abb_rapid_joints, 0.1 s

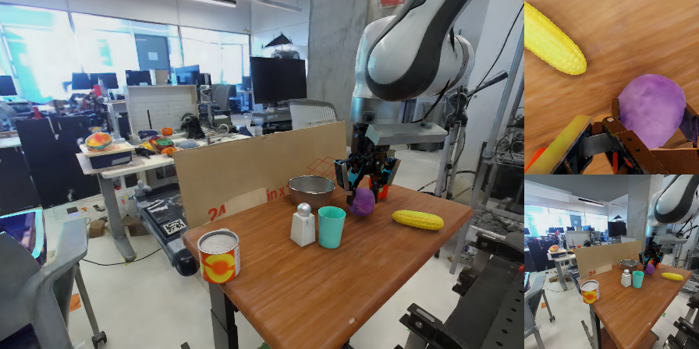R joints -13 30 7 -123 -7 153 20, 559 -44 44, -1 2 -100, 36 93 2, 53. Camera 266 426 293, 77 -54 -34, -57 -82 -1
MoveAbsJ [-12.6,30.3,7.0,-123.4,-6.8,152.7,20.2], vmax, fine, tool0;
g_MoveTo 52.9;

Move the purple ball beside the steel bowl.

MoveAbsJ [-11.7,32.4,5.9,-122.1,-8.5,154.2,20.6], vmax, fine, tool0;
g_MoveTo 13.4;
